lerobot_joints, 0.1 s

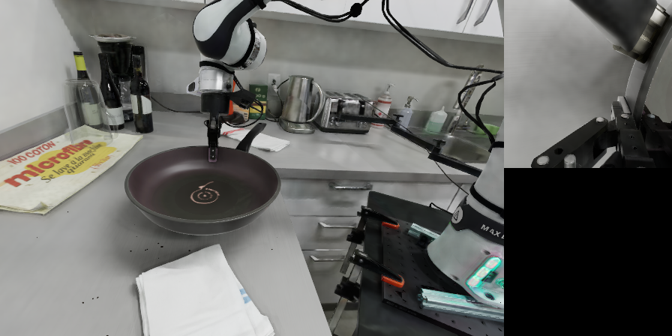R joints -7 31 4 -100 18 118 -44, 610 35 525, -19 33 -92, -47 80 38, 6. Camera 281 536 805, 35 -82 -45, -90 -43 9
{"j1.pos": -6.7, "j2.pos": 31.4, "j3.pos": 3.8, "j4.pos": -100.4, "j5.pos": 18.5, "j6.pos": 118.4, "j7.pos": -43.9, "grip.pos": 7}

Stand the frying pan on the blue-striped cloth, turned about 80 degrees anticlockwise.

{"j1.pos": -2.7, "j2.pos": 29.2, "j3.pos": 7.3, "j4.pos": -103.3, "j5.pos": 15.4, "j6.pos": 117.4, "j7.pos": -47.0, "grip.pos": 0}
